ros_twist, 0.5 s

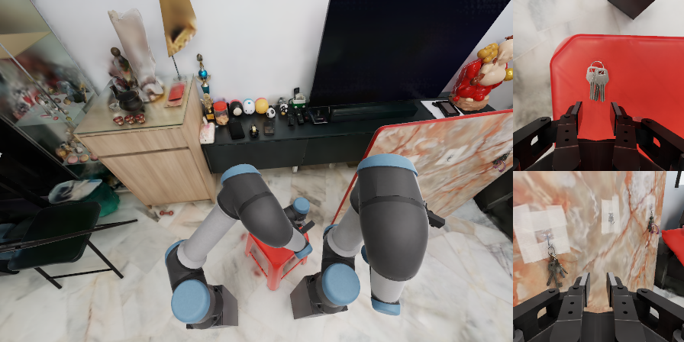R 234 -632 459, 69 -69 -21, -71 -71 0, 20. L 331 -203 64, 0 0 -100, -52 85 0, 32. Camera -91 23 1173, 62 -4 -79, -9 -100 -3

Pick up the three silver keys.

right_twist: {linear: {x: 0.000, y: 0.000, z: 0.000}, angular: {x: 0.00, y: 0.00, z: 0.00}}
right_gripper: {position: 0.020}
left_twist: {linear: {x: -0.004, y: 0.000, z: -0.029}, angular: {x: 0.00, y: 0.00, z: 0.00}}
left_gripper: {position: 0.032}
